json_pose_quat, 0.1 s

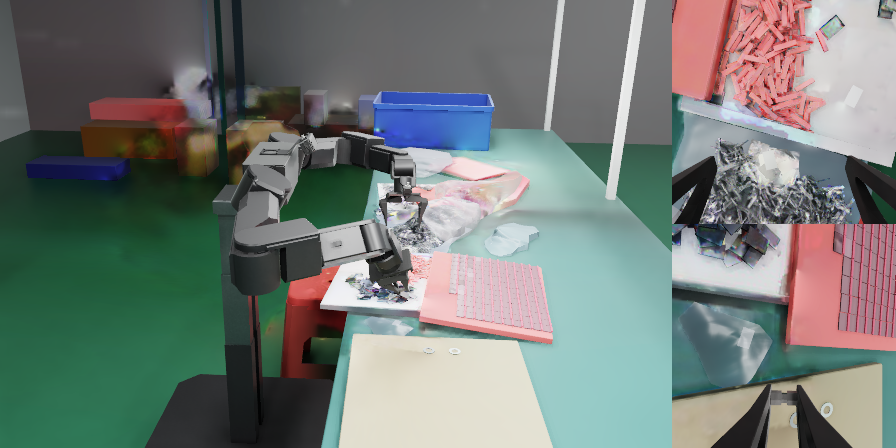R 468 -315 128, 37 38 -85, 92 -7 38, 19. L 480 187 115, 2 -38 -93, -100 -10 1, 99. Base. Camera 416 -1746 811, -7 94 -34, 100 7 0
{"right": {"position": [0.468, -0.315, 0.128], "rotation": [0.002, -0.676, -0.683, -0.277], "gripper": 0.019}, "left": {"position": [0.480, 0.187, 0.115], "rotation": [0.135, 0.727, -0.659, 0.138], "gripper": 0.099}, "base": [0.000, 0.000, 0.000]}

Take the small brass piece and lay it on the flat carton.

{"right": {"position": [0.468, -0.341, 0.121], "rotation": [-0.010, -0.710, -0.667, -0.224], "gripper": 0.006}, "left": {"position": [0.480, 0.194, 0.106], "rotation": [0.101, 0.713, -0.686, 0.101], "gripper": 0.100}}
